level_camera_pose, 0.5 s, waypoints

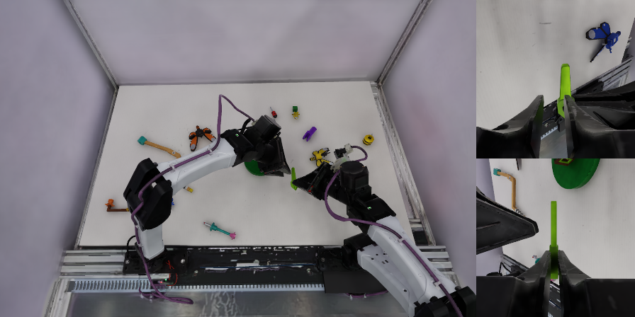R 161 822 361, -57 50 65, 60 80 -8, 9. L 118 813 397, 59 78 20, 80 -60 -2, 21. Camera 968, -3 88 48, 100 3 0
R540706340443550565560580492009 L530703349559578520580440498021

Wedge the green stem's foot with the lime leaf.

R533715345455561565582556505000 L515701348575560528566439456020
